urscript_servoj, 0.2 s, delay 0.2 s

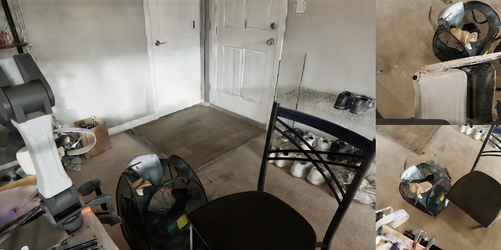R joints 98 90 72 -61 30 61, 9 302 143, 47 23 -85, 55 -83 7, 60. Camera -71 -559 564, 59 68 -44, 74 -67 -4
servoj([1.7092, 1.5743, 1.2605, -1.0613, 0.5194, 1.0583])
rq_move(48)

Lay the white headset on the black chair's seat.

servoj([1.7062, 1.5482, 1.3110, -1.0670, 0.5419, 1.0468])
rq_move(186)
